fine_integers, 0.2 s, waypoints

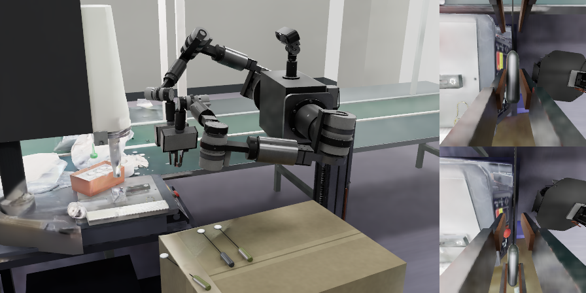R 555 -101 109, -1 9 -100, -99 -15 0, 21. L 544 -24 132, 3 -31 -95, -99 -13 1, 17. Base. Camera 748 1786 865, -19 -92 -34, -98 21 0
55491,-10132,10917,-23328,20111,1004,2093,54427,-2446,13159,21847,-19191,3412,1707,0,0,0

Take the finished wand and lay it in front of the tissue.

55527,-10144,10670,-23337,20114,972,2038,54427,-2446,13160,21843,-19197,3405,0,-17,15,6
